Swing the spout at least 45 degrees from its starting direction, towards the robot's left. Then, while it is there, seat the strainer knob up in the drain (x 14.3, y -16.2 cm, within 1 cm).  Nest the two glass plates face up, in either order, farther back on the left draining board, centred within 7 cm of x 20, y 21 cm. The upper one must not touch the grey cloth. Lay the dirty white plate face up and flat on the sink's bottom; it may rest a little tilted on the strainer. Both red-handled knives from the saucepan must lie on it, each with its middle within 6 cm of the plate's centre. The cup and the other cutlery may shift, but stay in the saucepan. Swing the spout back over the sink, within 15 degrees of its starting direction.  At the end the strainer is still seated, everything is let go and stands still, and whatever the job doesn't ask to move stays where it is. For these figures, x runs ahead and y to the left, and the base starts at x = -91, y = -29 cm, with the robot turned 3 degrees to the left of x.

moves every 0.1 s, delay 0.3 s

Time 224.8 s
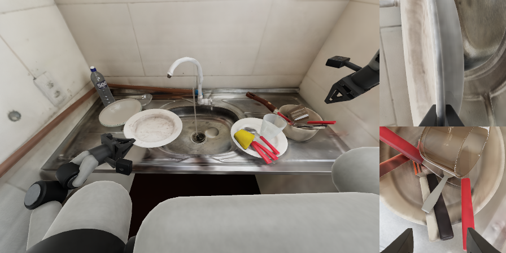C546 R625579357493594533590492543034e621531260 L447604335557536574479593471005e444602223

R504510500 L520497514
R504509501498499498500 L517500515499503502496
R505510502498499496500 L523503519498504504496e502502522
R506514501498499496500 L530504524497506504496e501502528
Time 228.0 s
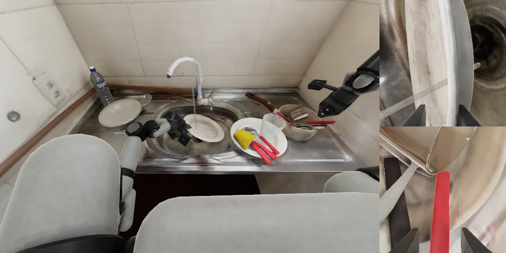C546 R633599361508597523582481554027e616525269 L498629371568561541448579467027e448599269

L497512495498500502515
L497512495498500502523
L496512495498500503515
L496512495498500503508
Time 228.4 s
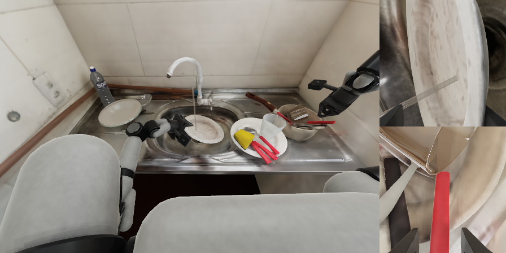C546 R633599361508597523582481554027e616525269 L498629371568560541448580469052e448599269

L497511495498500503500
L498510496498499503500
L498510496498499503500
L498511496498499503500
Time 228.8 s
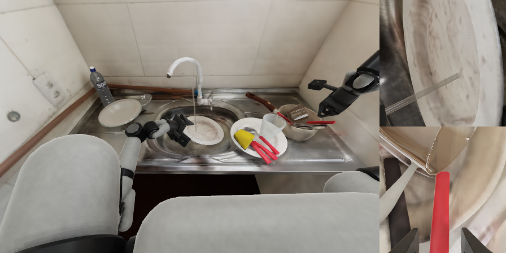C546 R633599361508597523582481554027e616525269 L498629371569560541449580469070e448599269

L499510496498500503500
L500506497
L499503498
hold
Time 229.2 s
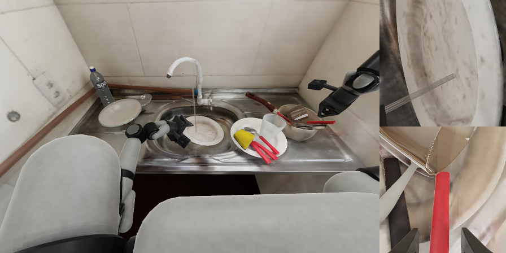C546 R633599361508597523582481554027e616525269 L497631370568561541448579468070e448599269

hold
hold
hold
hold
